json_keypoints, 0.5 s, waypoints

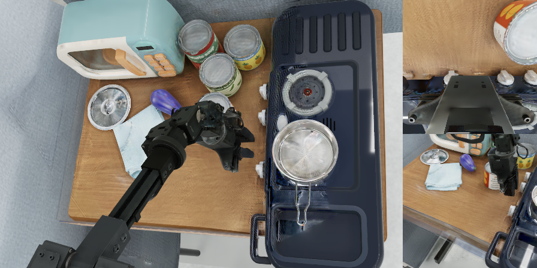R 326 -91 62, 2 -26 -97, 100 0 2, 16. Camera 146 -253 742, 27 32 -91, 8 -95 -31
{"arm": {"points": [323.5, -60.0, 177.5, 307.5, -90.8, 61.2, 343.5, -90.7, 61.8]}}

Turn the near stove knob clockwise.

{"arm": {"points": [307.5, -69.1, 154.2, 298.2, -99.2, 38.0, 318.2, -99.2, 38.1]}}
